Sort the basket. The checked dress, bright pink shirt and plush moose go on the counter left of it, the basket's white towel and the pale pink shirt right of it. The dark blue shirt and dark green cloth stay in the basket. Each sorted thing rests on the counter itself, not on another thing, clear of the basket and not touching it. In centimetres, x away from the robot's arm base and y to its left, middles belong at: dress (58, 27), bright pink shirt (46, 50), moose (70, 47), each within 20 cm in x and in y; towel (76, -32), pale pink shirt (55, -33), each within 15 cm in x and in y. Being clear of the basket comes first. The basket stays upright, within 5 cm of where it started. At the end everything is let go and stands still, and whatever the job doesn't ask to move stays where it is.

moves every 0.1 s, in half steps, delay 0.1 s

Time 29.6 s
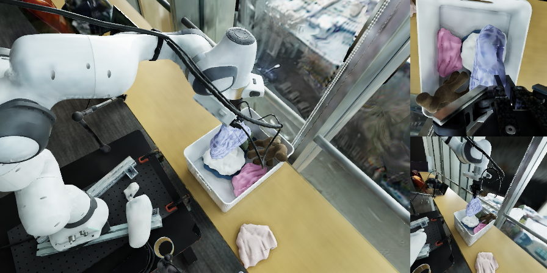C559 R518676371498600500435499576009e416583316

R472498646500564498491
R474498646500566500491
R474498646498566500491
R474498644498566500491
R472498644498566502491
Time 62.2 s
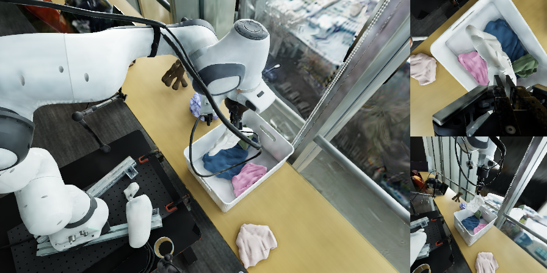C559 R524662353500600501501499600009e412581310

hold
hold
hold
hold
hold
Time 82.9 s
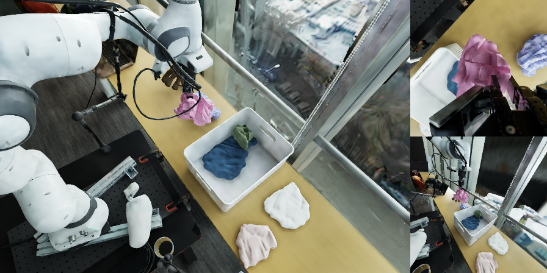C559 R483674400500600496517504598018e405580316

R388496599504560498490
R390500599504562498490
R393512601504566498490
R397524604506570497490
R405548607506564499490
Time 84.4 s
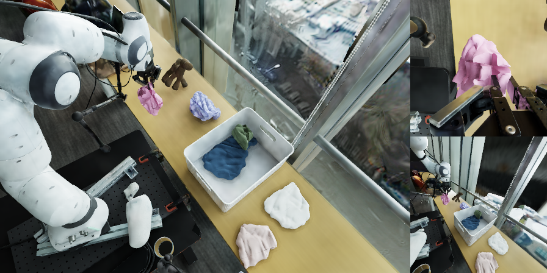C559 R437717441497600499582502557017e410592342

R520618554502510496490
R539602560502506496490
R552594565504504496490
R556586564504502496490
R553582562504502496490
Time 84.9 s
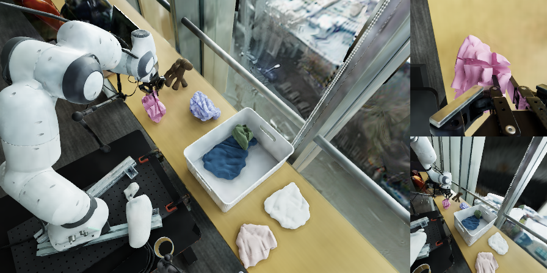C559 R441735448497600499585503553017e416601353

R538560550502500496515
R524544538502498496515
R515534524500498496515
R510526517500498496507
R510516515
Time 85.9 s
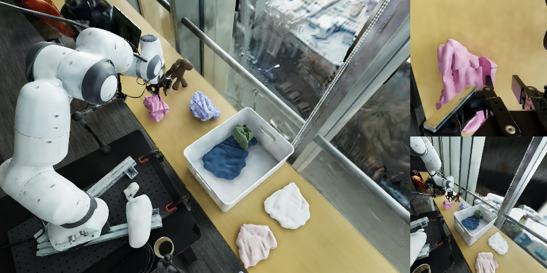C559 R445743454499600500584501554033e419610359

hold
hold
hold
hold
hold
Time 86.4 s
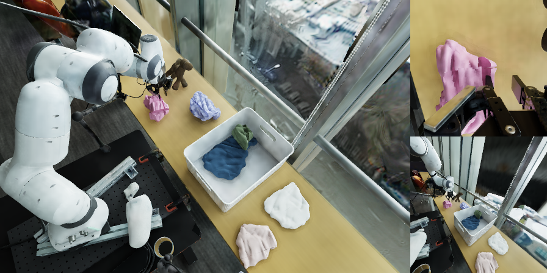C559 R445743454500600500585500553033e419610359

hold
R500476498
R500452498
R500410496
R497374490
R500344480
R499330470
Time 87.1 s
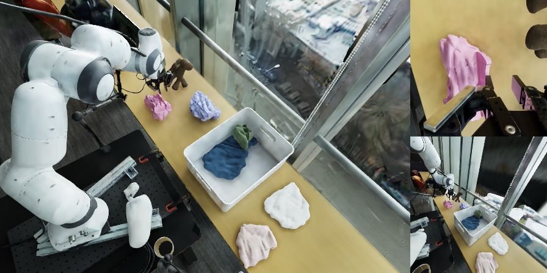C559 R447733456502600502585497553033e418606356

R505330457497500506500
R510336449497498508500
R523348435497496510500
R532356428497496510500
R534364426499494510500
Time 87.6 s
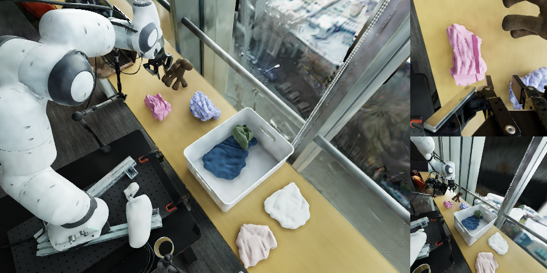C559 R454701450504600501586496551033e412594344

R534370426499494510500
R523390435499494510500
R514406444499494510500
R500442464499494510500
R491470477499494510500
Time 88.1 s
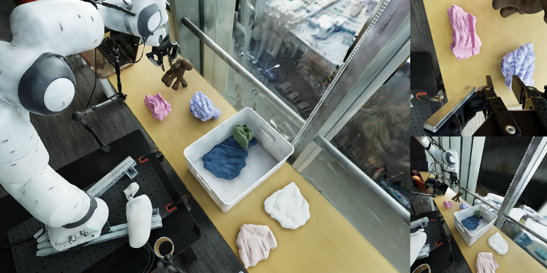C559 R461682441504600500586496551033e410587335

R484488486499492510500
R483498490499492510500
R483498490499494510500
R487496491499494508500
R493496493501496506500
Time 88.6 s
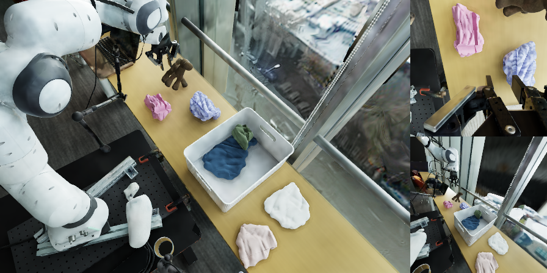C559 R460680440501600500585499552033e409587333

R496494496
R498494498
R498496498
hold
hold
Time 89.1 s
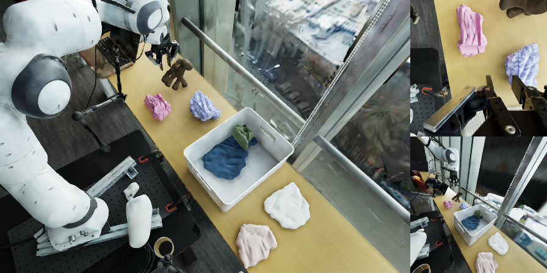C559 R460679439499600500584500554033e409586333

hold
hold
hold
hold
hold
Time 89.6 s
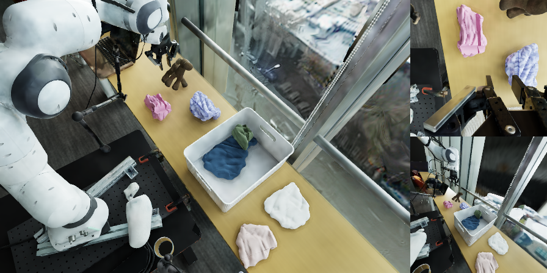C559 R460679439499600500584500554032e409586333

hold
hold
hold
hold
hold
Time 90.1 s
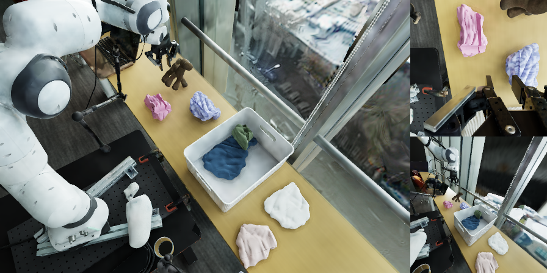C559 R460679439499600500584501554032e409586333

hold
hold
hold
hold
hold
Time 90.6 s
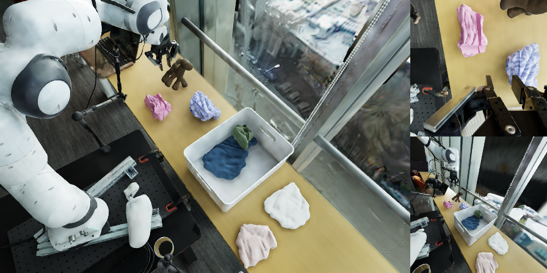C559 R460679439499600500584501554032e409586333

done
